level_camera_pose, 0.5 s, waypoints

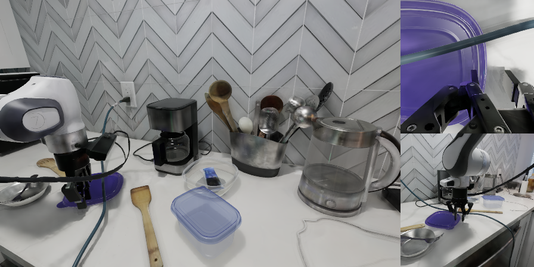R -345 376 461, 0 100 -2, 20 -2 -98, 36. Camera 400, -1 36 93, 100 3 0
R414594365500600498520498402036

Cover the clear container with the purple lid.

R414596368500600500520500402036
